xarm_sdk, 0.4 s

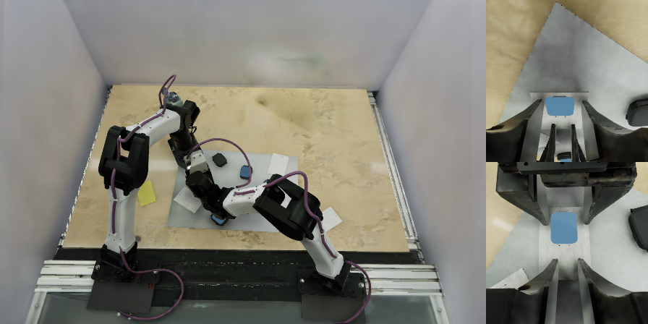R 316 135 22, 78 42 -46, 48 -88 0, 25. L 373 168 17, 1 0 -100, 49 -87 1, 42. Camera -156 -34 966, 50 1 -86, 6 -100 2
right.set_servo_cartesian([316.1, 134.6, 22.4, 179.8, -62.5, 28.8])
right.set_gripper_position(239)
left.set_servo_cartesian([372.9, 167.6, 16.7, 179.4, -0.7, 29.4])
left.set_gripper_position(408)

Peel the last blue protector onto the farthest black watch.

right.set_servo_cartesian([307.1, 123.9, -4.1, 175.2, -58.1, 33.7])
right.set_gripper_position(234)
left.set_servo_cartesian([360.4, 172.8, 47.8, 181.1, 1.3, 28.8])
left.set_gripper_position(272)
